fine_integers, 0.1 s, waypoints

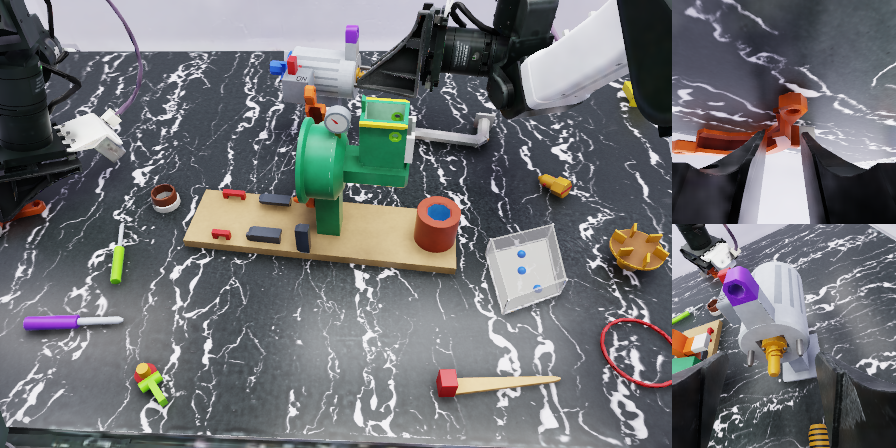R 508 -16 116, 17 99 0, 93 -16 -34, 75. L 327 449 24, -17 19 -97, -76 -65 0, 29. Camera -104 -8 483, 67 5 -74, 6 -100 -2
50788,-1565,11564,-14499,-8439,-10801,7542,32718,44910,2380,-27363,12617,3561,2946

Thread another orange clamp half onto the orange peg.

50722,-1446,11130,-14495,-8494,-10709,7584,32714,44857,2457,-27343,12748,3682,2964
